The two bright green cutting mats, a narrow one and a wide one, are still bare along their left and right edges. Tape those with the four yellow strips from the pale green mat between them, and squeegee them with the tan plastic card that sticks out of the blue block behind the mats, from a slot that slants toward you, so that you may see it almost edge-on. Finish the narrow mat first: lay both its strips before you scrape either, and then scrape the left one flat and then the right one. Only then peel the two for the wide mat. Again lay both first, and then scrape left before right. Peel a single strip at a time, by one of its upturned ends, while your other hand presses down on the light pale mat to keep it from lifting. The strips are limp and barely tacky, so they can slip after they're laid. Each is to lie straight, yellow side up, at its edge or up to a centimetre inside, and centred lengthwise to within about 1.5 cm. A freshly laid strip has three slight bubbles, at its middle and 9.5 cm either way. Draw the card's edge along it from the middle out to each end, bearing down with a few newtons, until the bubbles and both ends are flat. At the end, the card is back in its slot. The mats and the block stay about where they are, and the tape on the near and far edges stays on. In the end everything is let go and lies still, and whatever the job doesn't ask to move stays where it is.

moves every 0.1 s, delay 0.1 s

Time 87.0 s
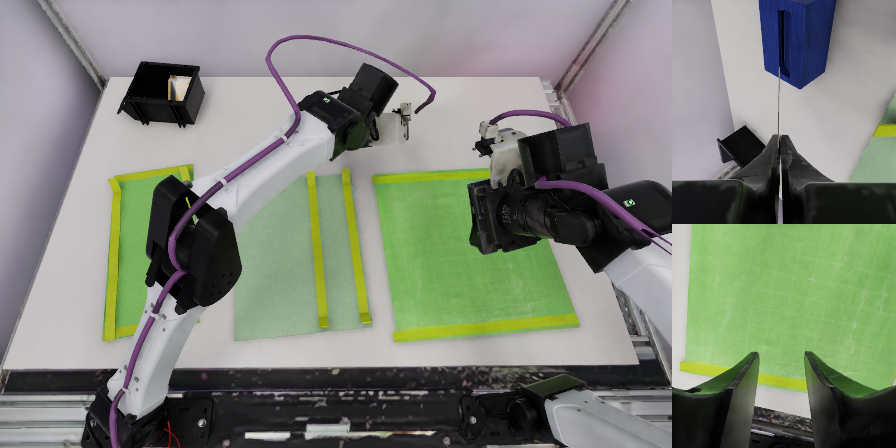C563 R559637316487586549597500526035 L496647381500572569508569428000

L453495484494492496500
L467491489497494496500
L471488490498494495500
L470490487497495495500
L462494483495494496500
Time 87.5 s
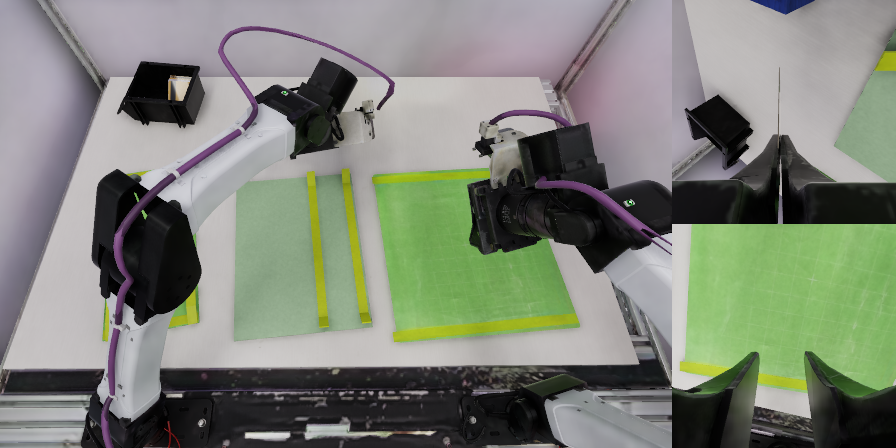C563 R559637316487586549597500526035 L480648375495578562516562423000

L469494487497495497500
L467492488497494497500
L467494486496494497500
L462497482494494497500
L469496486495495497500
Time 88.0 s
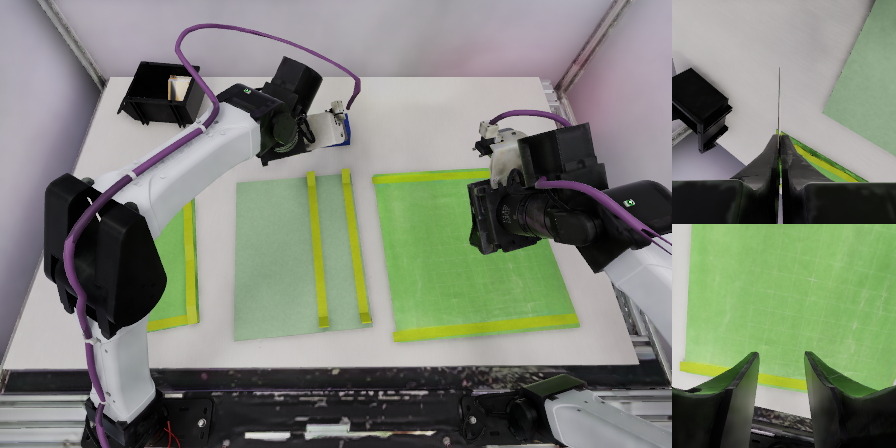C563 R559637316487586549597500526035 L468647370494582557522557420000

L467495486496495497500
L467496485495495497500
L462499480493495497500
L469498485495496498500
L467498485495496498500
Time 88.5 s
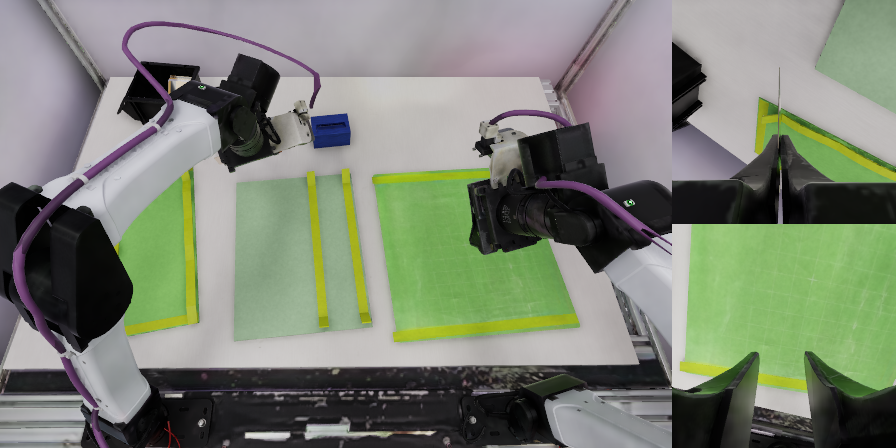C563 R559637316487586549597500526035 L452647364492587548531548418000

L468499484494497498500
L462500481492497498500
L469499484494498499500
L467499483494498499500
L468500482493498499500
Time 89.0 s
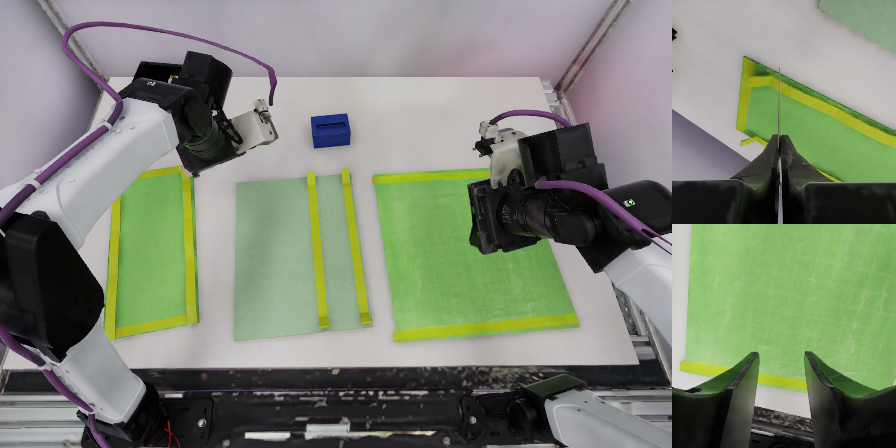C563 R559637316487586549597500526035 L437647359491591541539541418000

L463501480492498498500
L470500484493499499500
L468501483493499499500
L469501481492499499500
L464502479491499498500
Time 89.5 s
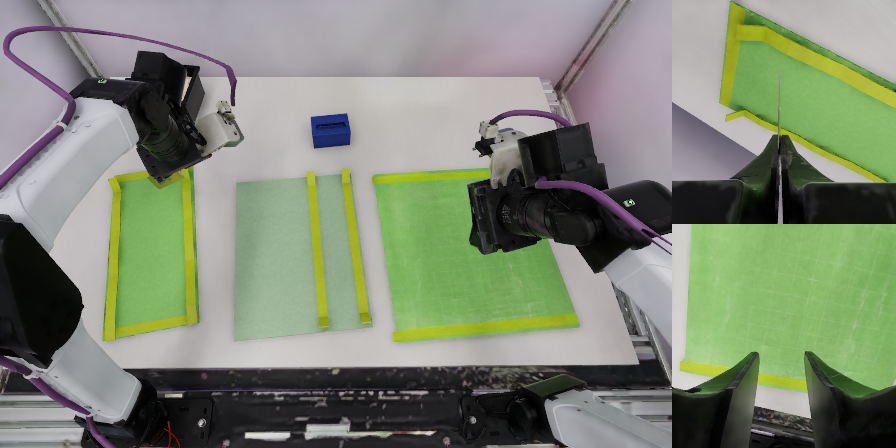C563 R559637316487586549597500526035 L425647354490593534546535418000

L470501482492499499500
L468501481492499499500
L470502481492500498500
L465502479491499498500
L471500483493499498500
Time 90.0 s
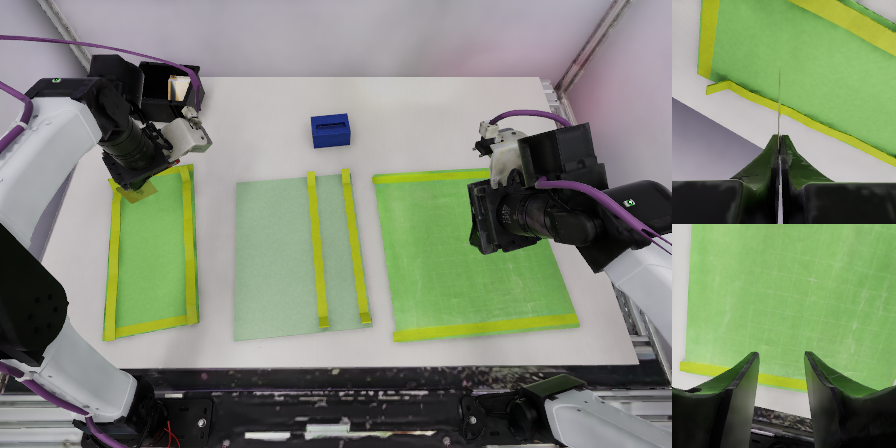C563 R559637316487586549597500526035 L411648348491597524551525418000

L470501481492499498500
L472502482492500498500
L470502482492500497500
L475501486494500498500
L487507487496501499500
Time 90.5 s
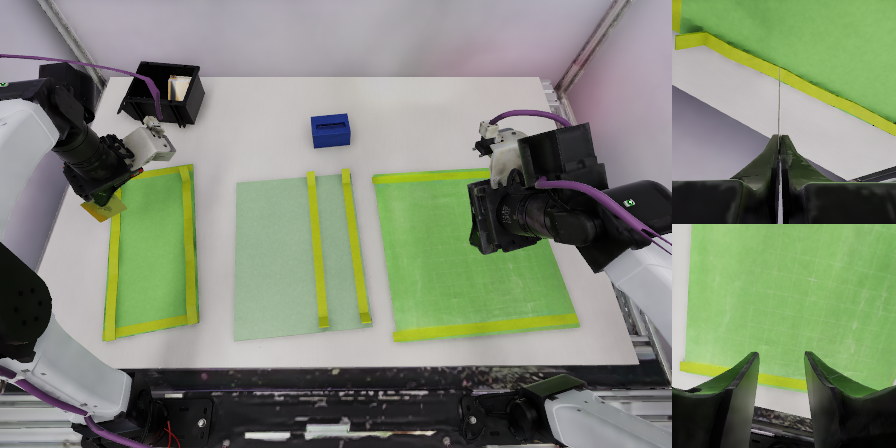C563 R559637316487586549597500526035 L397649340492599515558517420000

L499512489497503499500
L504516489498504499500
L504515489499504499500
L502510494502504500500
L502506498503504500500
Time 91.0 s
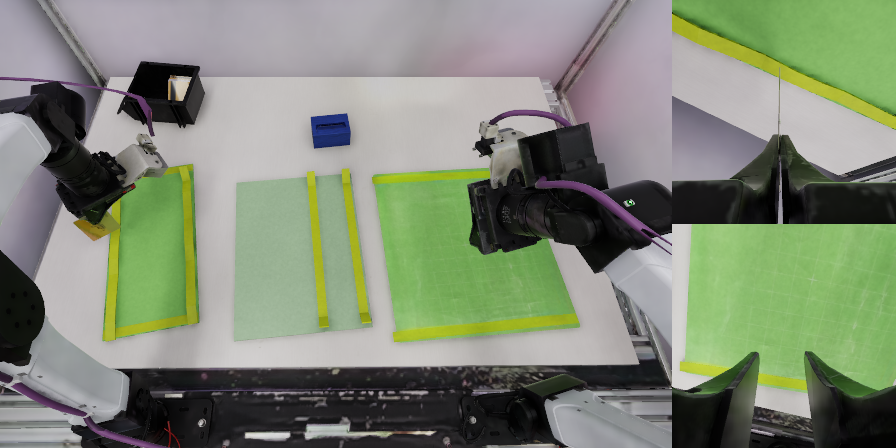C563 R559637316487586549597500526035 L395654334493599509559512420000

L501505499503503500500
L501506499502503500500
L500507498
L500507497
L500504499
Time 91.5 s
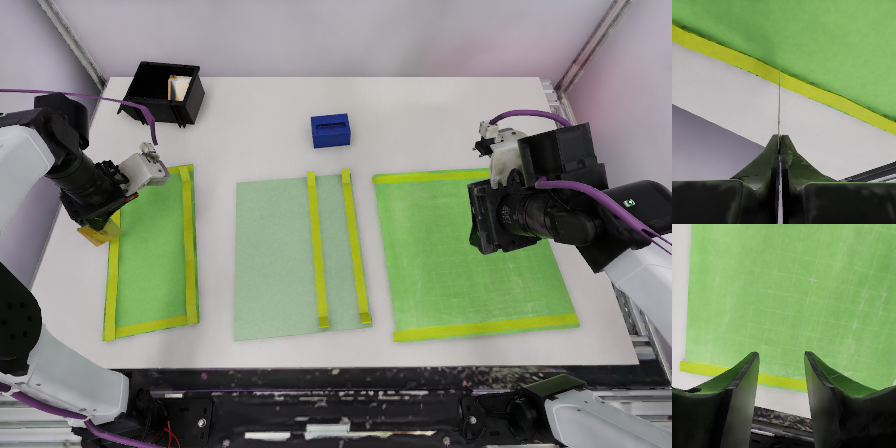C563 R559637316487586549597500526035 L395657332493599510558512419000

hold
L500500502
hold
hold
hold
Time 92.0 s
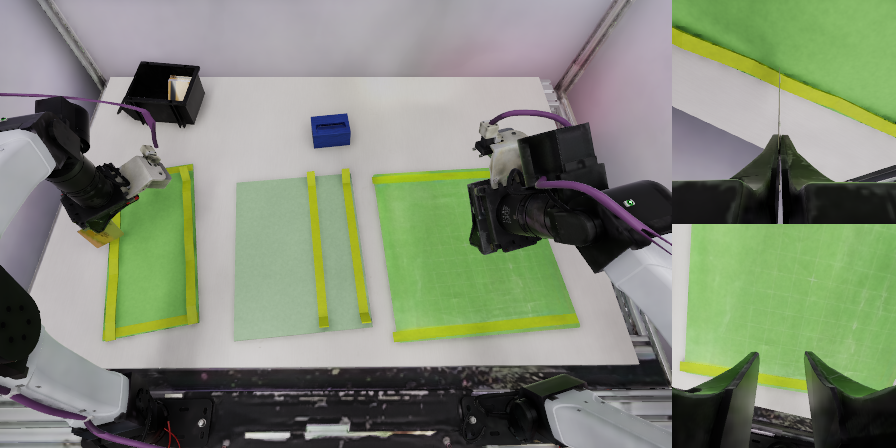C563 R559637316487586549597500526035 L395657332493599511557513419000

hold
hold
L500504500
L500506500
L500509500
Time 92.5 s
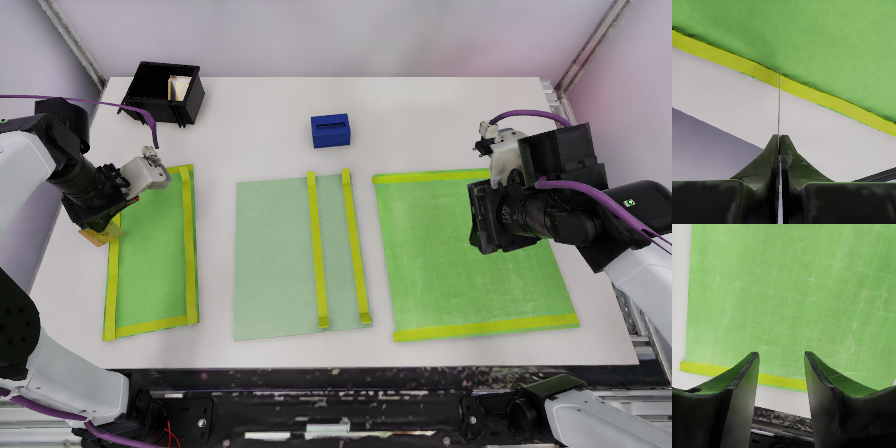C563 R559637316487586549597500526035 L396658332493599512556514418000

L499509501
L499510501
L499510502
L500512501
L500512502
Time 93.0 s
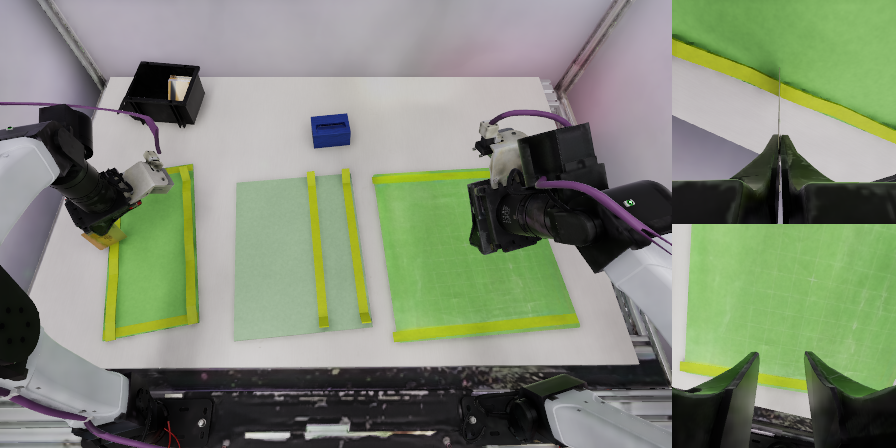C563 R559637316487586549597500526035 L395660332493599513556514418000

L500513501
L500514501
L500500500500500500500
hold
hold
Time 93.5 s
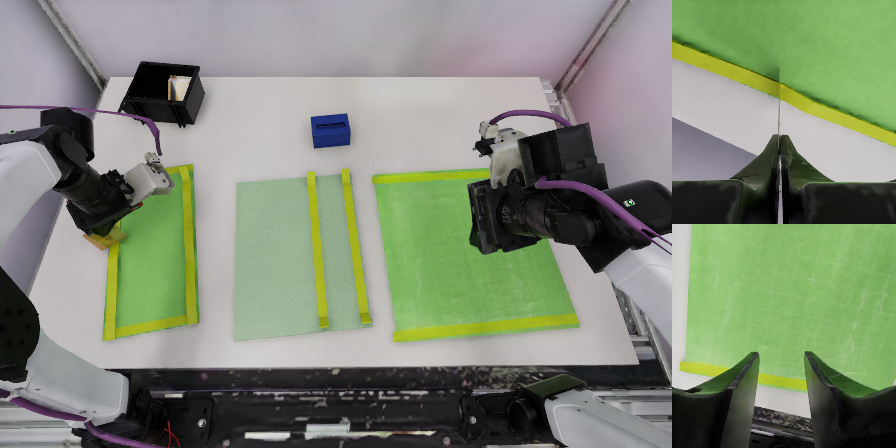C563 R559637316487586549597500526035 L395661332493599514556515418000

hold
L500502501
L500504501498499500500
L503505491
L505506480
L508506470
L510506461497499499500
L511507458495499499500
L511508458495499499500
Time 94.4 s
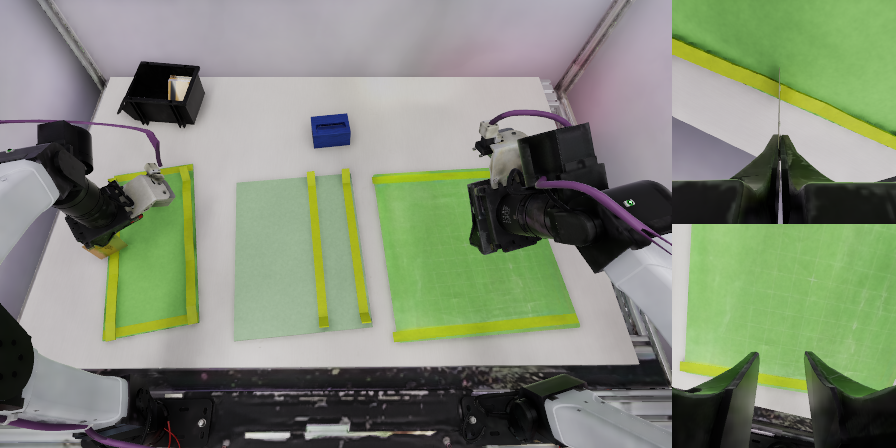C563 R559637316487586549597500526035 L397661325493598516555517419000

L511507459495499499500
L511508459495499499500
L511509459495499499500
L511511458495499499500
L510510457496499496500
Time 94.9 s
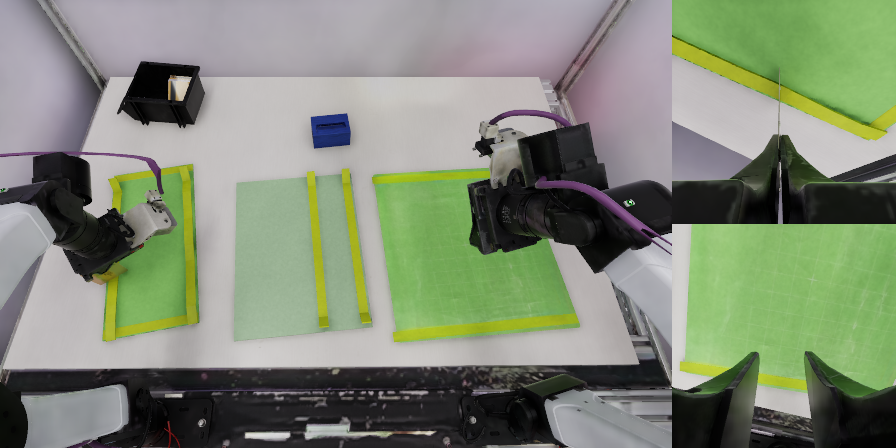C563 R559637316487586549597500526035 L400661312492598518555519419000

L509509456496499494500
L509509457496500493500
L510510458495501493500
L512511461494502494500
L513512464493502495500
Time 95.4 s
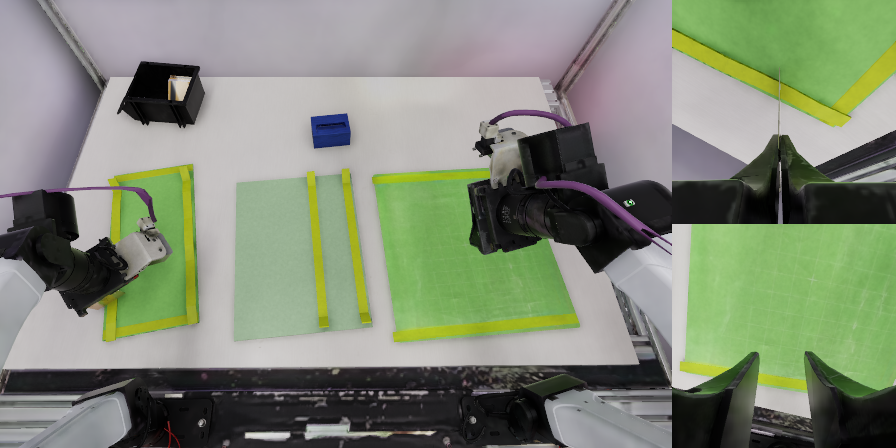C563 R559637316487586549597500526035 L401661300494597523557522420000

L513512464491501496500
L513512464491500496500
L513514461490500495500
L513514460490500495500
L514514458489499495500
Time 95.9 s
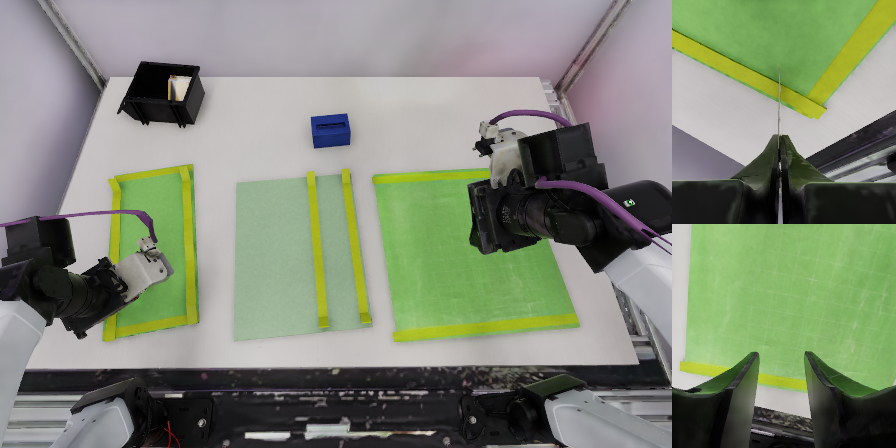C563 R559637316487586549597500526035 L402661294494596526555525420000

L515515457488499495500
L514502463487500494500
L512490468486499494500
L510478475487499494500
L506467486491499496500
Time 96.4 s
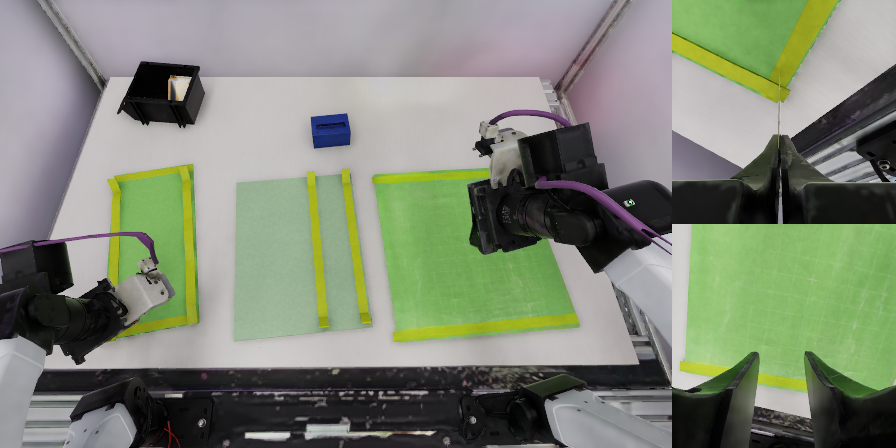C563 R559637316487586549597500526035 L405660284496597523555521419000

L504474493494499497500
L504488493494499498500
L504500492494499497500
L503503494495499498500
L500500500500500500500
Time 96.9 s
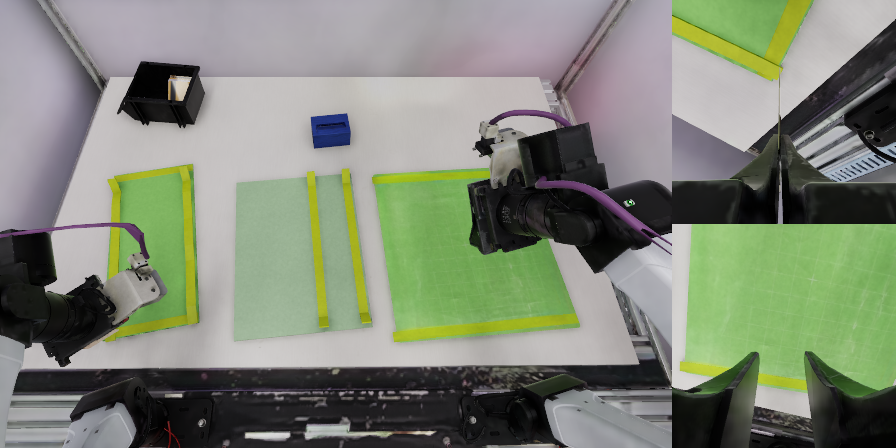C563 R559637316487586549597500526035 L406653283497598521555519419000

L500500500
hold
hold
L500502500
L500503500
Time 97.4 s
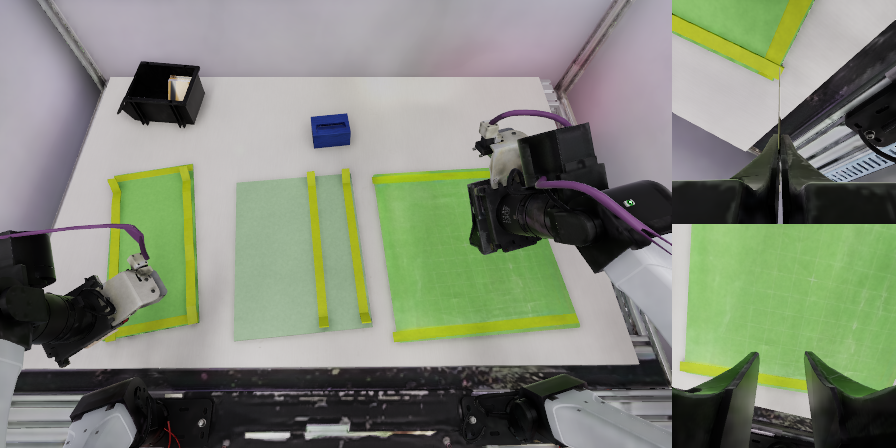C563 R559637316487586549597500526035 L406652283497598522555520419000

L500503499
hold
L497499514
L493498529501500499500
L490495543
L487491554506499501500
L486489559509500502500
L487490557510499502500
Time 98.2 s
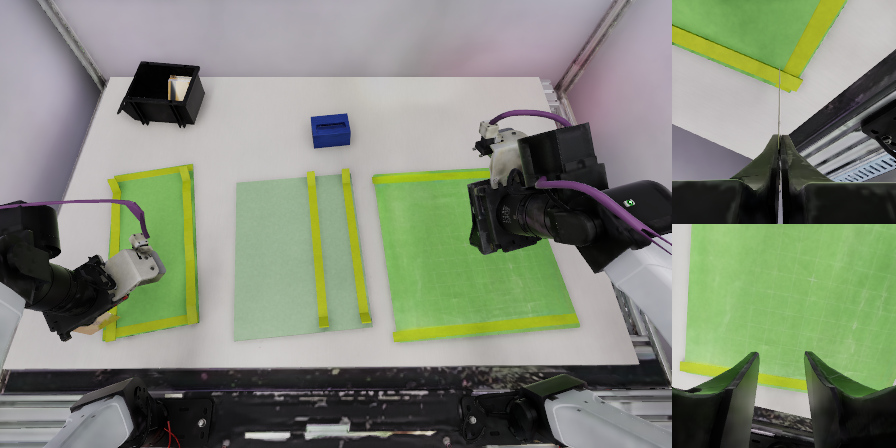C563 R559637316487586549597500526035 L403655292499599515555513418000

L488495556510499501500
L489500555509499501500
L490502553509499501500
L493499542508499501500
L494497538508499501500
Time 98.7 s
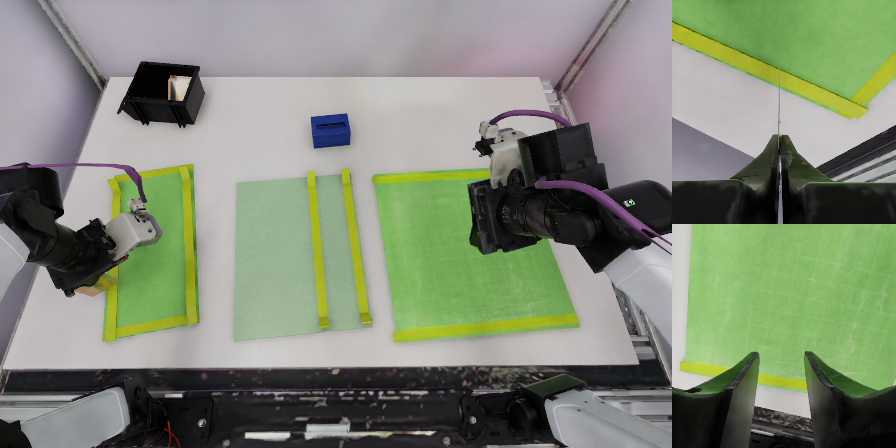C563 R559637316487586549597500526035 L398658308499598519555516418000

L496496534508499501500
L496497533507499500500
L497498530506499500500
L498497527506499500500
L498495524506499501500
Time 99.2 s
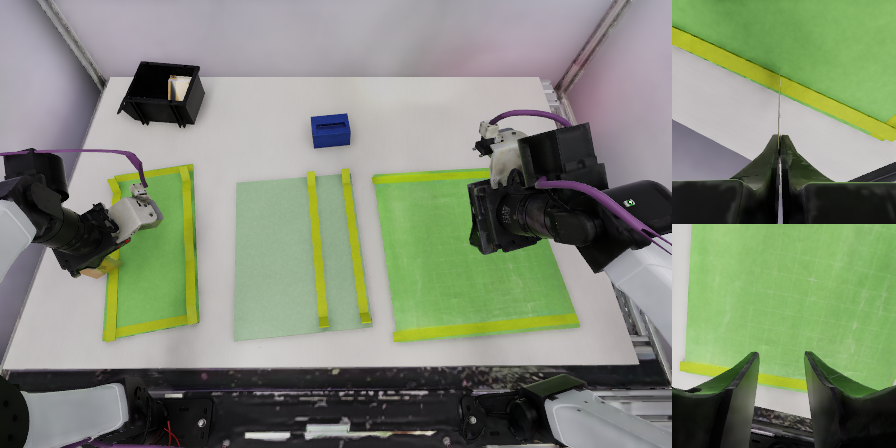C563 R559637316487586549597500526035 L396660316499598521555518419000

L499495522506499501500
L499495521505499501500
L499495521505499500500
L499495521505499500500
L499494517504499500500
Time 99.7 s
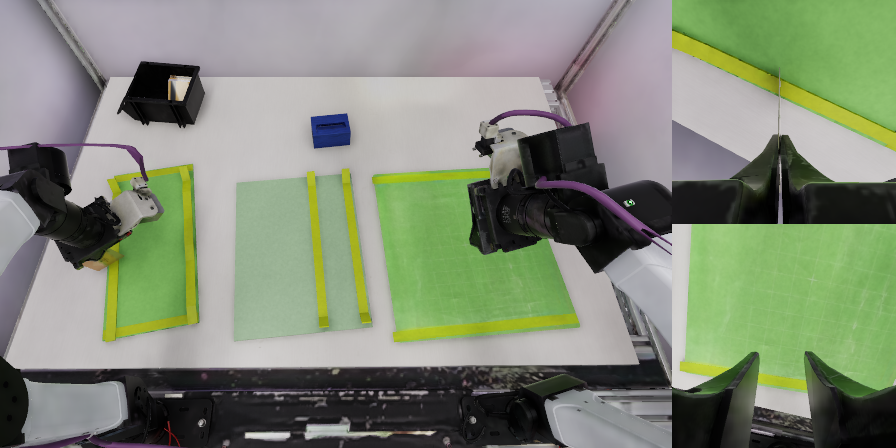C563 R559637316487586549597500526035 L395661320498597523555520419000

L500494514504499500500
L501494512504499500500
L502494511504499500500
L502495510504499500500
L502495510503499500500
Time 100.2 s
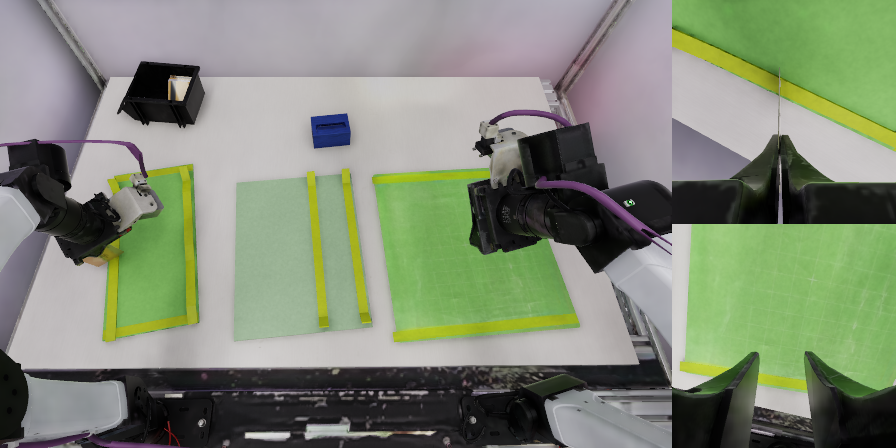C563 R559637316487586549597500526035 L395661322498597524555521419000

L502495509
L501495507
L500497504
hold
hold
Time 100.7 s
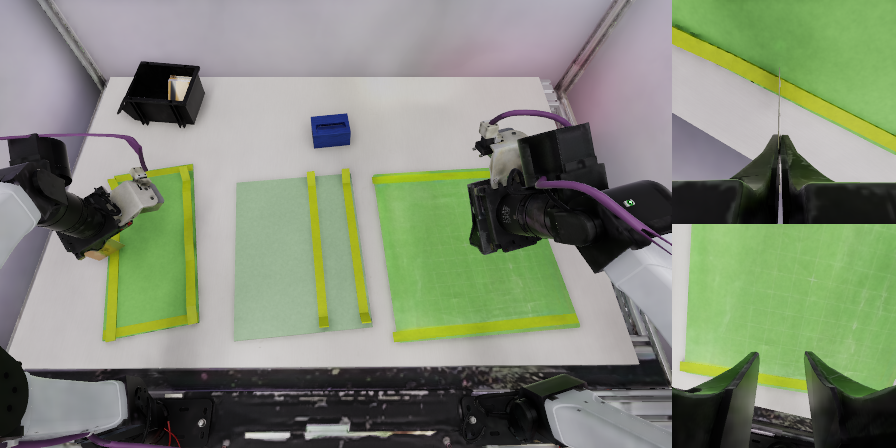C563 R559637316487586549597500526035 L395660324498596526556523420000

hold
L500502499
L500506500
L500509500
L500513499500501500500
L499515508
L498516518
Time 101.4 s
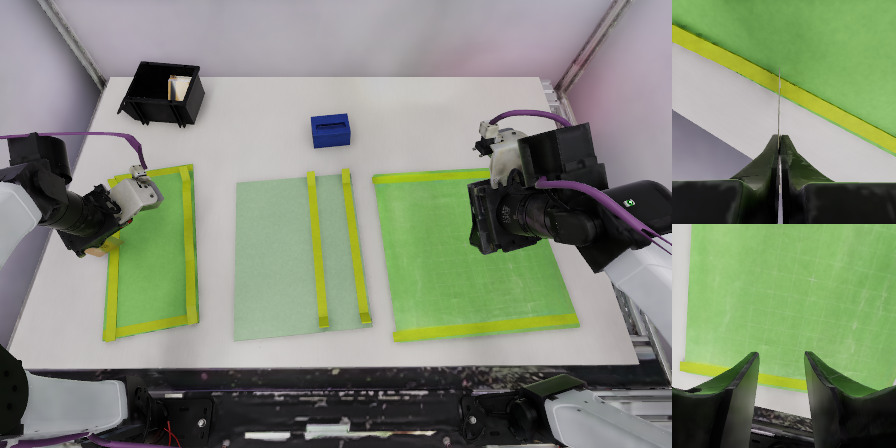C563 R559637316487586549597500526035 L395660326498596528556525421000

L497516527
L496513533
L497513532
L498512530
L499513529497500498500
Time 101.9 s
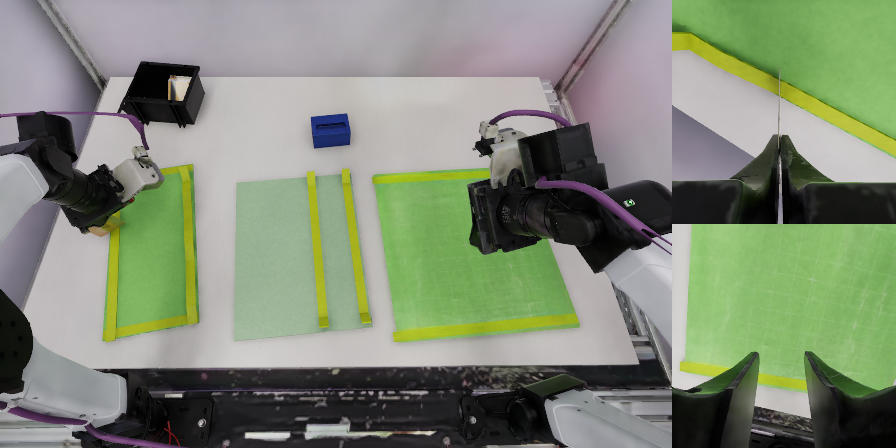C563 R559637316487586549597500526035 L392661339496595530555527421001

L500513529496500498500
L500514527496500498500
L500515526495501498500
L500515524494501498500
L500515523494501497500
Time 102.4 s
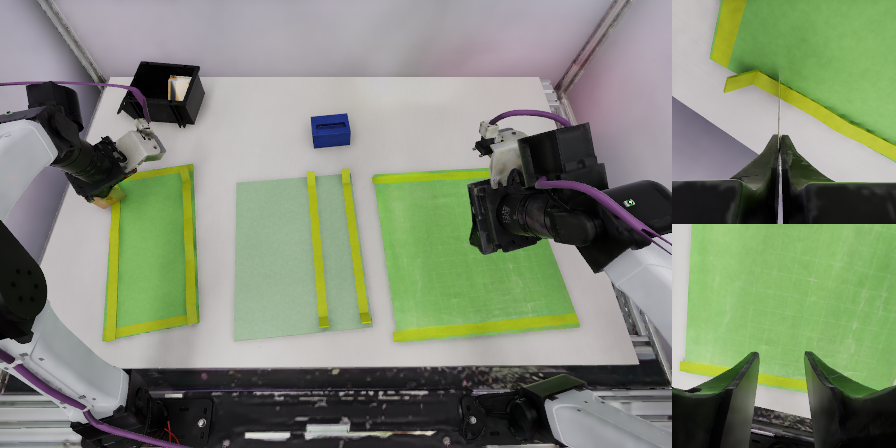C563 R559637316487586549597500526035 L390661353496595532555529422001

L501517517493500497500
L502518511493500497500
L503518508494500498500
L504518505493501498500
L504519503493501497500
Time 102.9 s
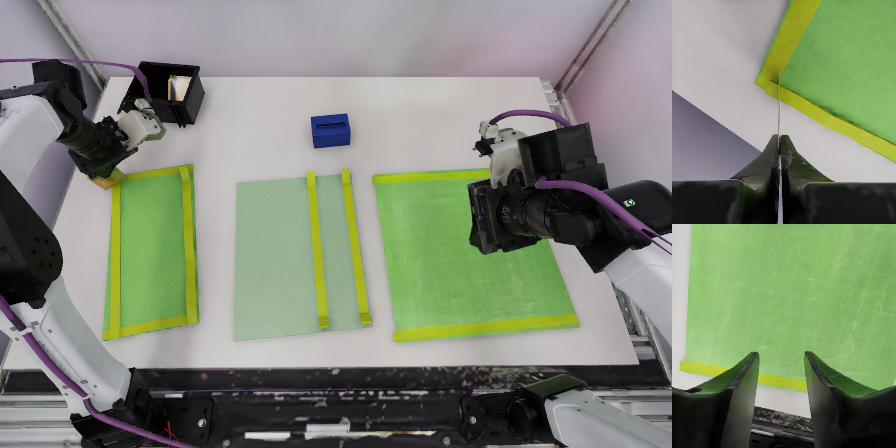C563 R559637316487586549597500526035 L388661365496594532555529422000

L504519504493501497500
L504518503493500497500
L504518502493500497500
L505505497493500497500
L505491496494501498500
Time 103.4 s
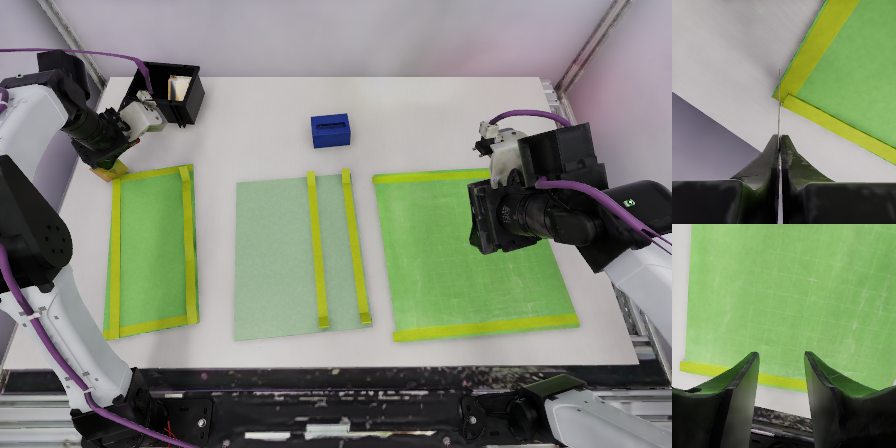C563 R559637316487586549597500526035 L388662370496595531556528422001

L505479495495501498500
L504470494496501498500
L503478491496501499500
L503494488494500499500
L503509486492500499500
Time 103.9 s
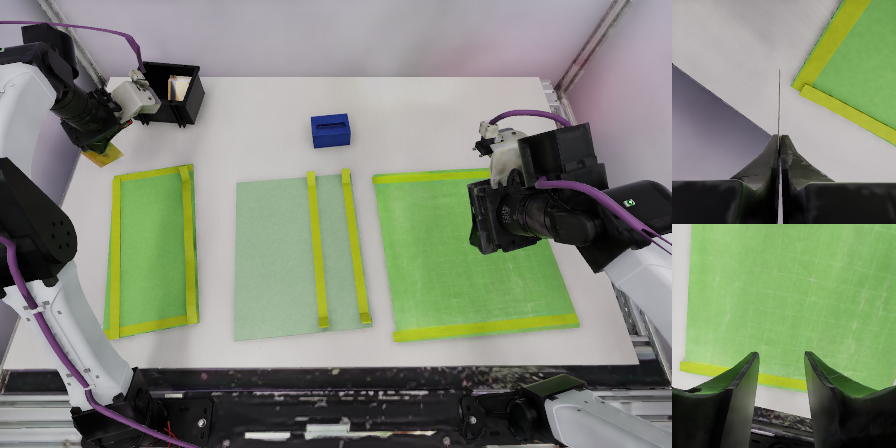C563 R559637316487586549597500526035 L388653373497594533555529422001

L503510488493500499500
L500500500500500500500
L500500500500500500500
hold
hold
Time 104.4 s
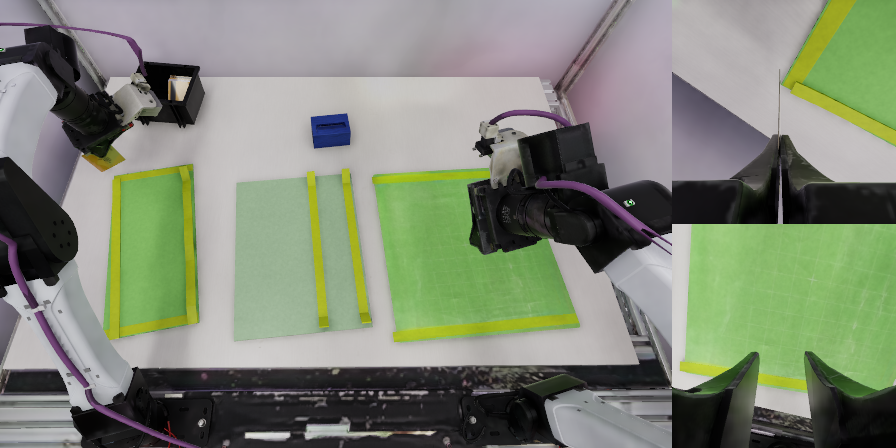C563 R559637316487586549597500526035 L388654371497595530555526421000

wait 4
L503499485499493499500
L505499470498486497500
L506500468498486497500
L506491461499482497500
L505483462502479498500
L503485467502482499500
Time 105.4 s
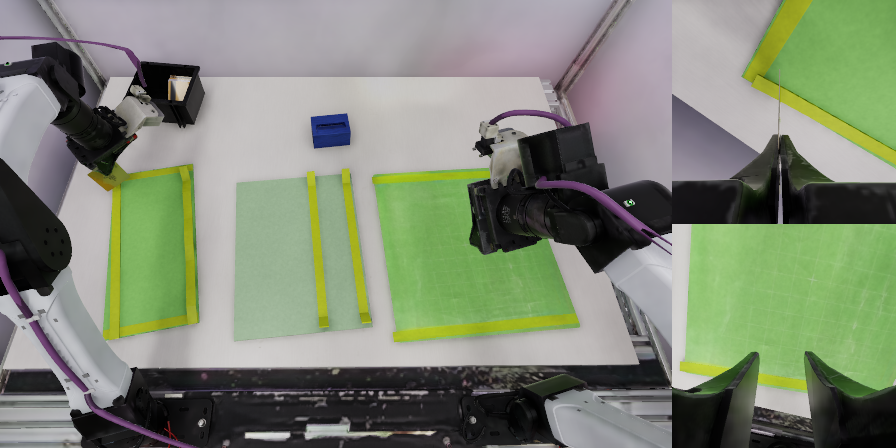C563 R559637316487586549597500526035 L391657362499597524567519428000

L503487463500480499500
L502491460499478499500
L500495463498481499500
L501494458498479499500
L501492457498478499500
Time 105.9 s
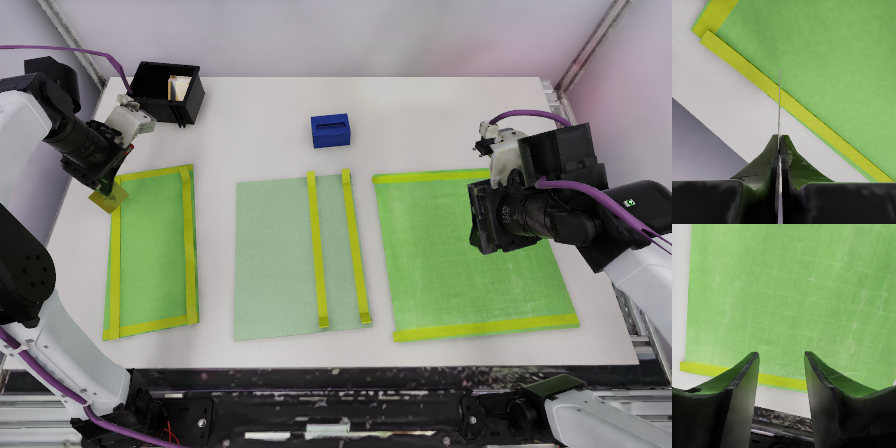C563 R559637316487586549597500526035 L395655350498597523581515444000

L500495460498481500500
L499494457498479500500
L499495454497477499500
L498497459497480499500
L499496456497479499500
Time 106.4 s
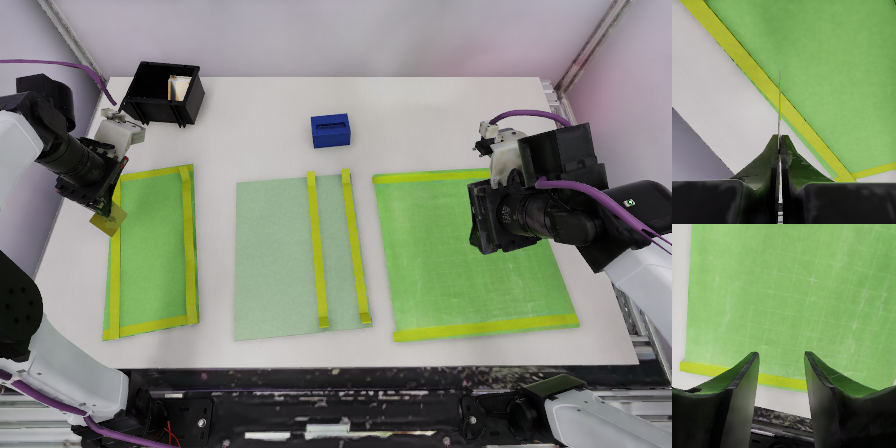C563 R559637316487586549597500526035 L398654337497598520592510463000

L501497452496477499500
L501499456495481499500
L501498453495479498500
L502499451494477498500
L502502453494481498500
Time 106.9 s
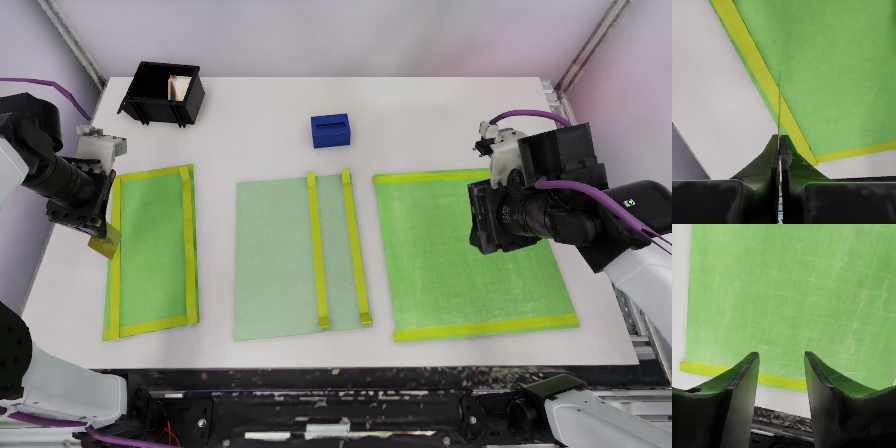C563 R559637316487586549597500526035 L400653326496598518598507484000

L504501453494481498500
L504500457494482498500
L504502456494482498500
L503502462494486498500
L502506468494489498500
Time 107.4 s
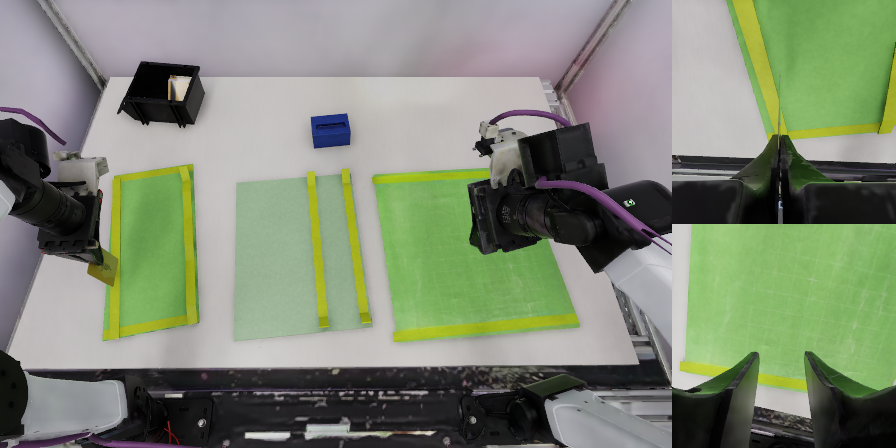C563 R559637316487586549597500526035 L401652313496599515600503505000

L502510473495491499500
L502514475495493499500
L502513478495494499500
L500510483498495500500
L499509486499495500500
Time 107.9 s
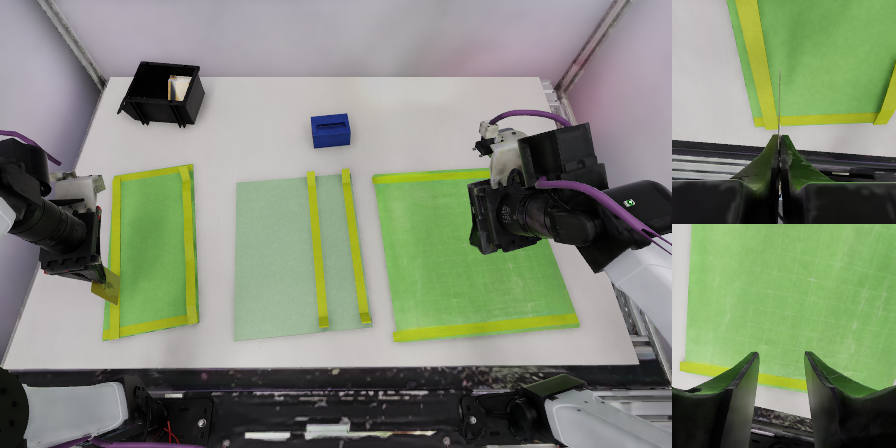C563 R559637316487586549597500526035 L403655307498599511599501513000

L499510485499495500500
L499509486498495500500
L499507489499496500500
L499505490
L499504491
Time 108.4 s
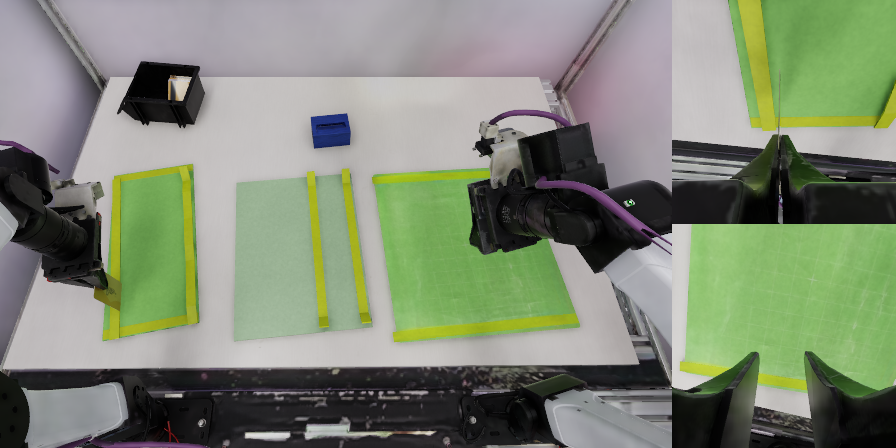C563 R559637316487586549597500526035 L403657305498599510599501517000

L499503490
L500503490
L500503490
L500502491
L499501495
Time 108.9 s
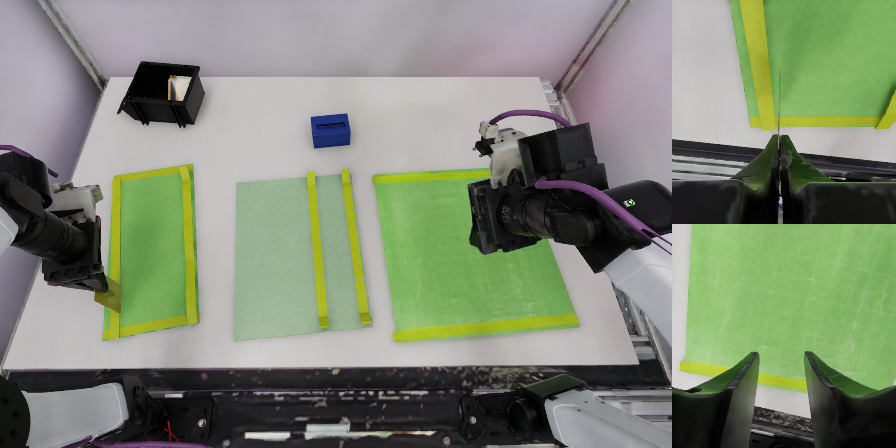C563 R559637316487586549597500526035 L403658304497599510598501518000

L499501496
L500501498
L500500498
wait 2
L500502499
L500505498498501501500
L500506499
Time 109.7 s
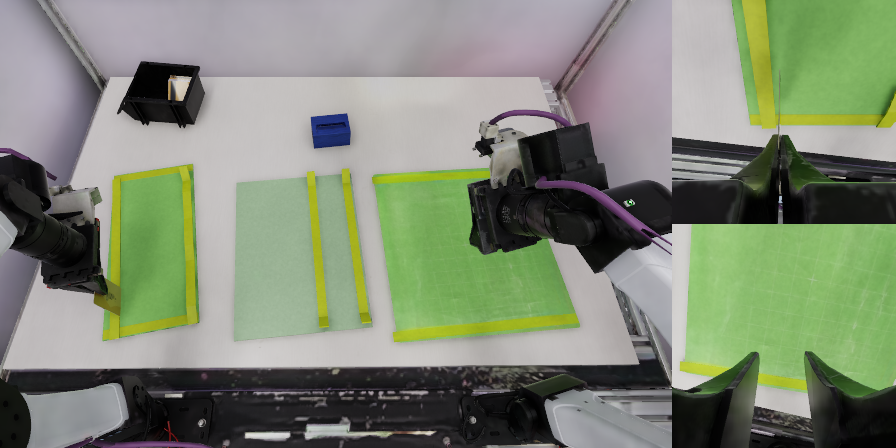C563 R559637316487586549597500526035 L403658303498599510598501519000

L500507500
L499507501
L499508502
L499509503
L498509504
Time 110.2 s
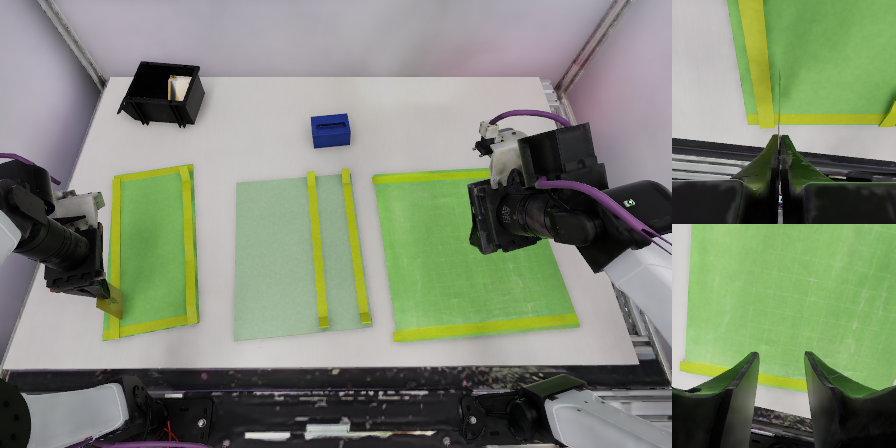C563 R559637316487586549597500526035 L403660302498600509598500519000

L498509504
L498509504
L498510503
L498510503
L499509503
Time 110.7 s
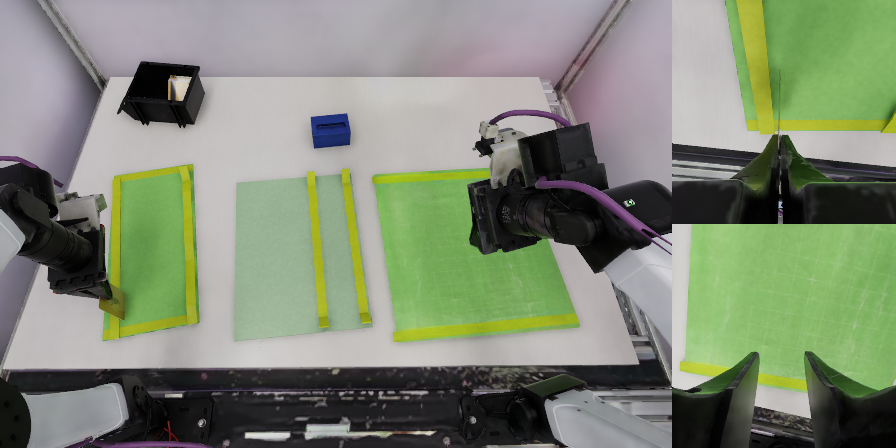C563 R559637316487586549597500526035 L403662302498600509598500519000

L500500500500500500500
hold
L500499500
hold
L498499500
L497499499
L496499499
L494499499
L493499499
L492499499
L491499499
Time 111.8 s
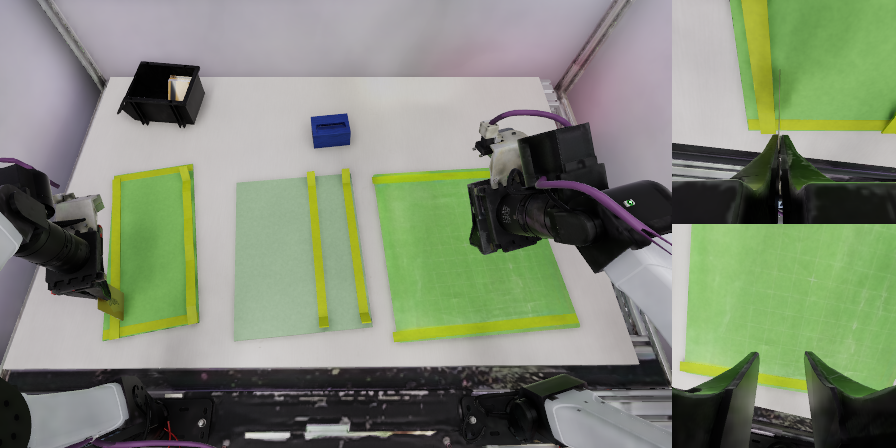C563 R559637316487586549597500526035 L402662302498600510598500520000

L491499499
L492499500499503501500
L493499500499503502500
L494499500499503502500
L494499501499502502500
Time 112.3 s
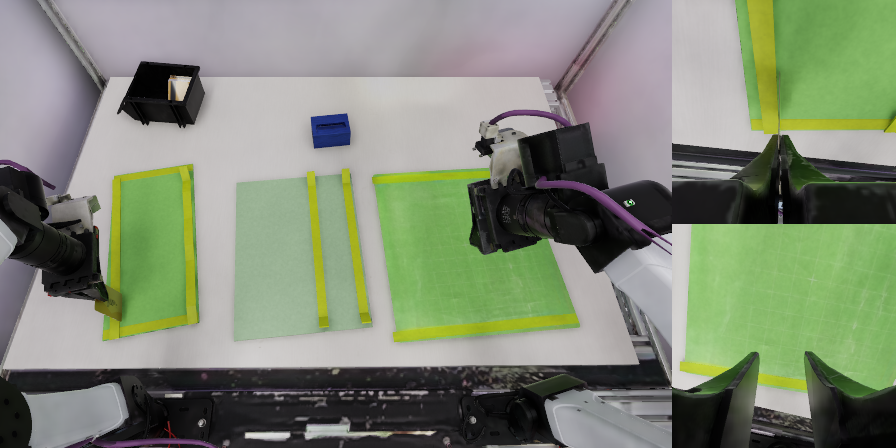C563 R559637316487586549597500526035 L401662301499599510598499520000

L495499501
L495499501
L495499501
L495499501
L496499501
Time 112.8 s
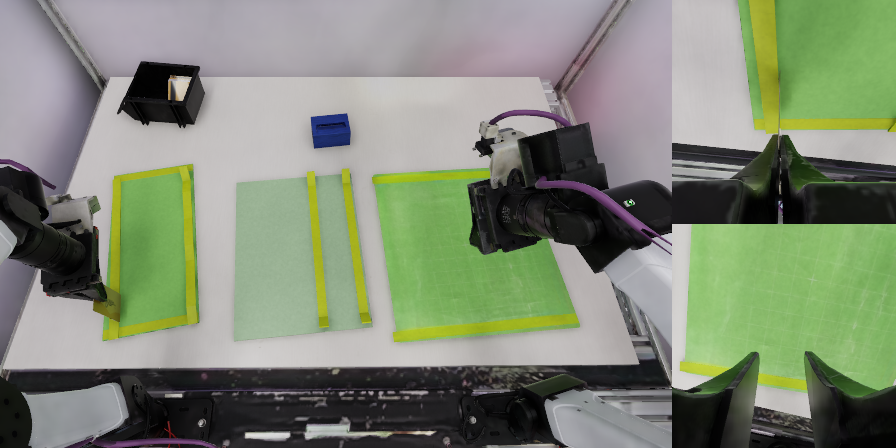C563 R559637316487586549597500526035 L401662301498600510598500519000

L499499502
L501499502
L502499501
L502500501
L502500500
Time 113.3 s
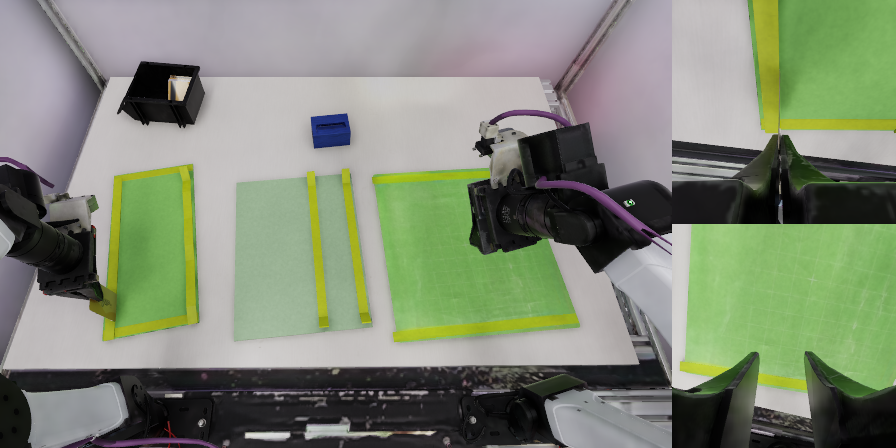C563 R559637316487586549597500526035 L399661301497600509598501519000

hold
L504489501
L506478502
L509474505501504500500
L513475505501508500500
L517484505501515500500
L518489507501521500500
